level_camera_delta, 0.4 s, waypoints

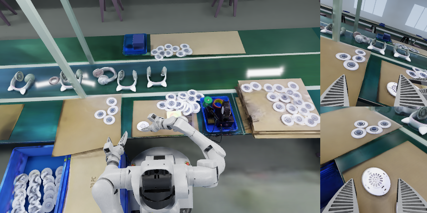R -141 1335 676, -59 72 35, 51 0 86, 97. L -319 1228 539, -6 39 92, 94 -28 18, 119. Camera 1414, -2 85 53, 100 3 0

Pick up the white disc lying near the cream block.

R479547513499498499501 L500500500500500500499
